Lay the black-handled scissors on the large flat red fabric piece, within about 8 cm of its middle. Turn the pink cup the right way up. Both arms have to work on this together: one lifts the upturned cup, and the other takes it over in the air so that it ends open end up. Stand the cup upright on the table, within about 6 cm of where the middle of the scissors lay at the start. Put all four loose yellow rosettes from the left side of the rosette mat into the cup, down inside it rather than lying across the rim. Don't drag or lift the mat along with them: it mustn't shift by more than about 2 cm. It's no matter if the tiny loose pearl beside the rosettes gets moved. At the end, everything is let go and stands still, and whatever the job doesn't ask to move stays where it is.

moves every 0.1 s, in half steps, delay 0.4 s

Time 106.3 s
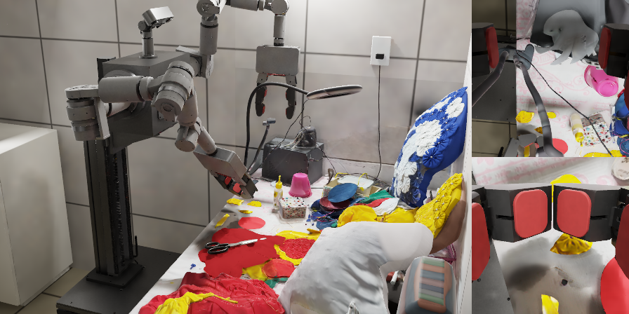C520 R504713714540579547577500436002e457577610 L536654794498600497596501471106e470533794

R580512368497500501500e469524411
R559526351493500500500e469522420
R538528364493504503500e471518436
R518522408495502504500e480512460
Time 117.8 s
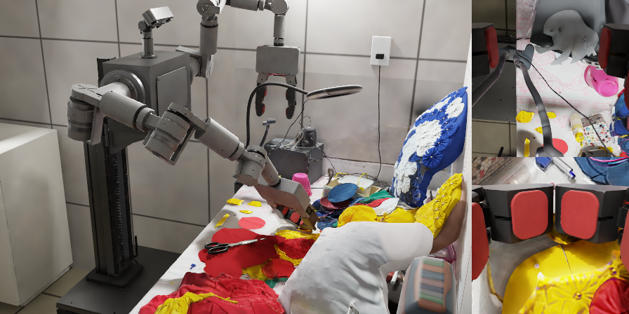C520 R555723673540578548578499437001e458602594 L536654794498600497596501471106e470533794

R498502503
R495502504
R495500504
R496500502
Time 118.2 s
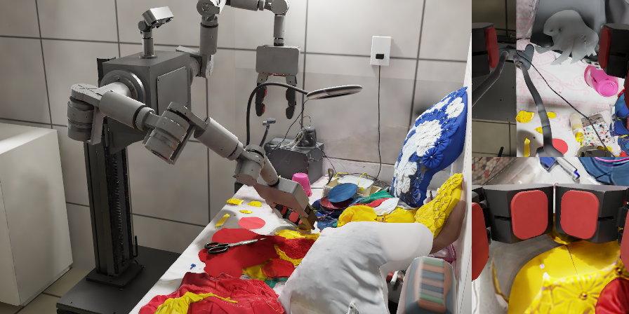C520 R555723674540578548578499437001e458601594 L536654794498600497596501471106e470533794

R496500502
R496500502
R498500503
hold
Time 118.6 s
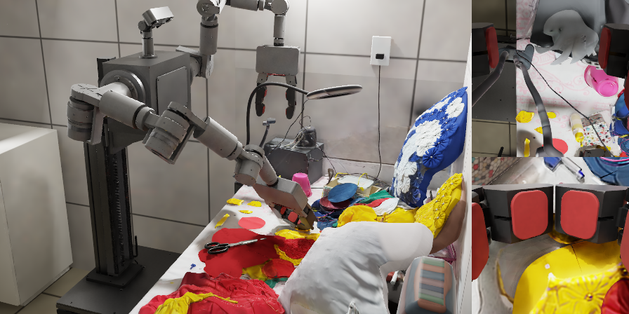C520 R554724674540578548578499437001e458601594 L536654794498600497596501471106e470533794

hold
hold
hold
R488500504500506500500
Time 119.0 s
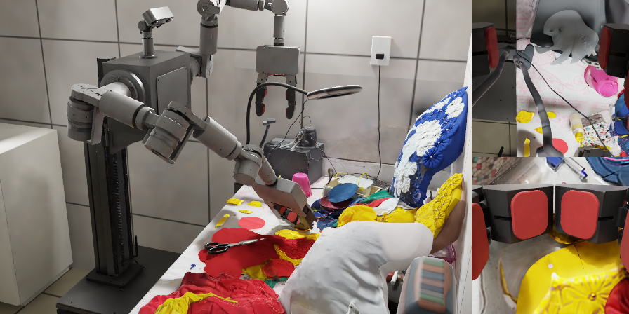C520 R553724675540578548578499437001e457600593 L536654794498600497596501471106e470533794

R479502508500510500500
R476502509500512500500
R475502506500512500500
R475500506500510500500
R477500507500510500500
R477500507500510500500
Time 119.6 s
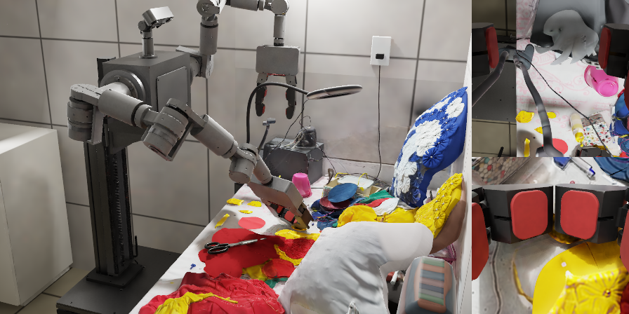C520 R550724676542578546574499433001e457598593 L536654794498600497596501471106e470533794

R477500507500510500500
R480500506500510500500
R482500506500510500500
R482502506500510500500
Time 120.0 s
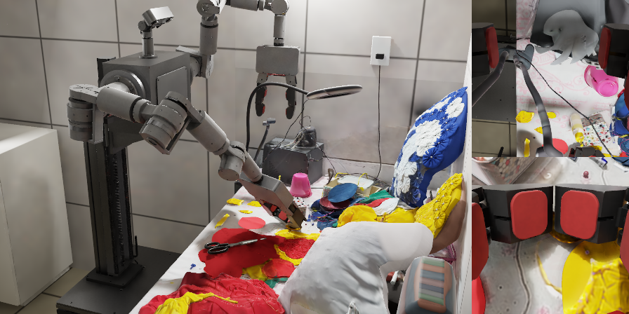C520 R546724677546578542569499427001e456594593 L536654794498600497596501471106e470533794

R485500505500510500500
R487500506500510500500
R487500506500510500500
R487500506500510500500
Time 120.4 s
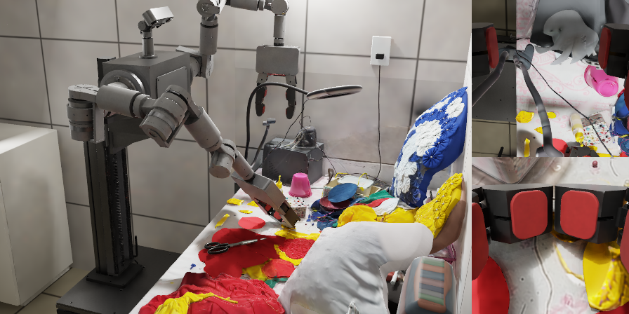C520 R542724678549578539563499423001e456590595 L536654794498600497596501471106e470533794

R487502506500510500500
R489502507500510500500
R489500510500510500500
R490500513500510500500
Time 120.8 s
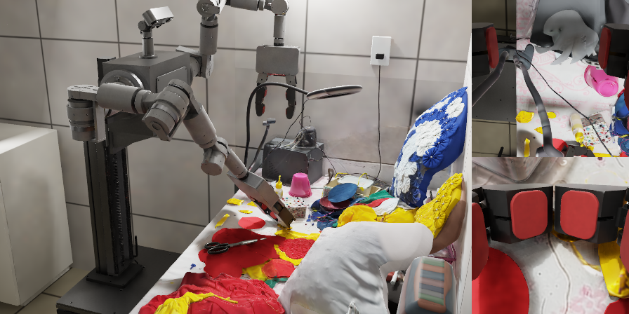C520 R539724679552578535558499418001e457587599 L536654794498600497596501471106e470533794

R490500513500510500500
R491500515502510501500
R491500518501510503500
R491502523499510502500e506490548
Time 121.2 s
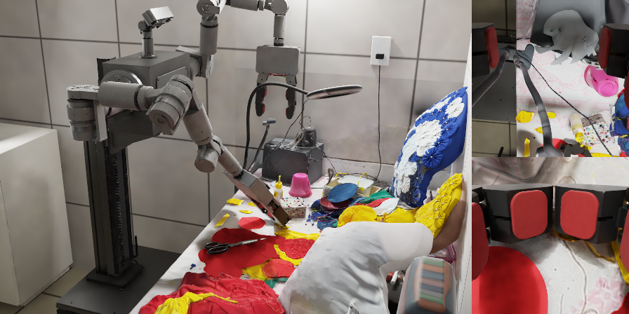C520 R537724681554578531551499414001e458585605 L536654794498600497596501471106e470533794

R488502528500508500500
R491500518
R494500517
R491502523
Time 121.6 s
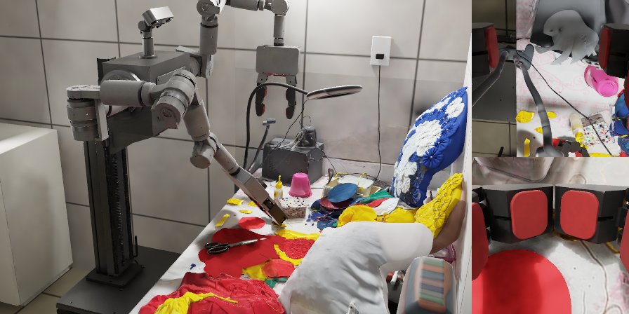C520 R535724684556578528545499411001e459583612 L536654794498600497596501471106e470533794

R494502517
R493500519
R490500524
R492502516500498500500
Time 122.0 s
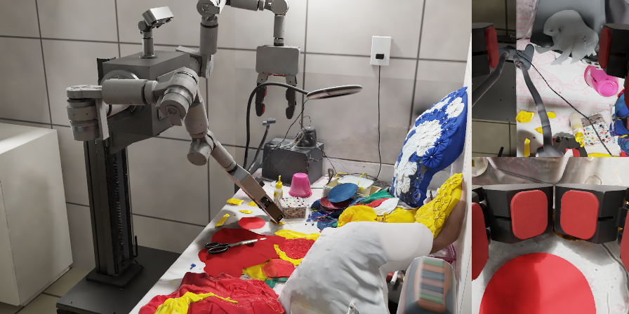C520 R533724689557578526543499410001e460583617 L536654794498600497596501471106e470533794

R494502517
R492500525500496500500
R491500518e504508498
R491502518500496500500e504510493
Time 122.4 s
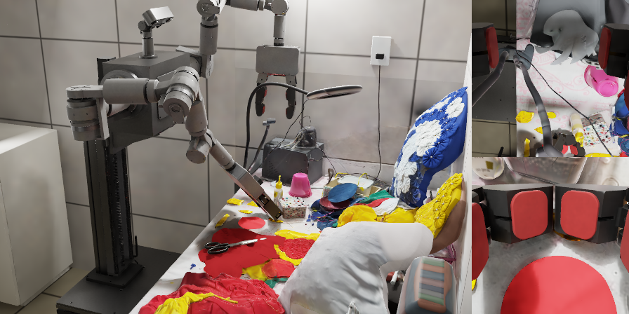C520 R532724693557578526543499410001e460583621 L536654794498600497596501471106e470533794

R487502525502496501500
R492502514
R488500516499496502500
R483500520499492502500
